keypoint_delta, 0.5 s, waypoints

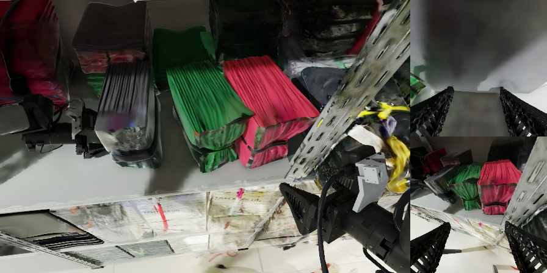R 177 369 167, -45 42 79, 89 16 42, 93. L -266 537 388, 88 38 29, 20 24 -95, 78. Camera 574, 0 82 58, 100 -1 0

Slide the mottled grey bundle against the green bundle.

R500500500496499498504501502 L585488507506476468519485482
